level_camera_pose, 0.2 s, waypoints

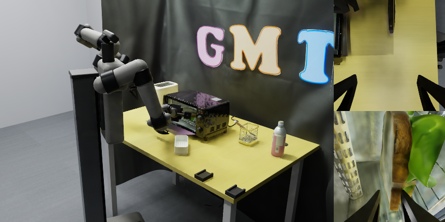R 89 732 1985, 48 26 84, -13 97 -23, 26. L -150 636 1987, 32 87 -38, -76 0 -66, 78. Camera 851, 0 34 94, 100 0 0
R522683746548526584487597477026 L463659747532587462424500434078

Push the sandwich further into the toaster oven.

R524683747548526584487597478026 L463659747532587462425499434078
